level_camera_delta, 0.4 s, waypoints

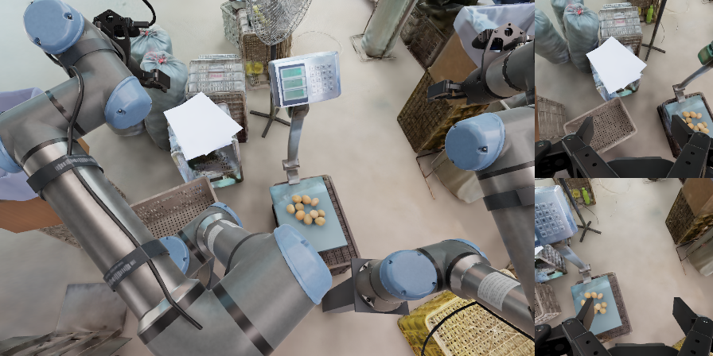R 444 511 491, 4 86 51, 100 0 -7, 87. L -298 518 532, 2 87 50, 100 -1 -3, 88. Camera 1708, 1 88 47, 100 -1 0

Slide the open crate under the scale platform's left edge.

L446538530495495500500
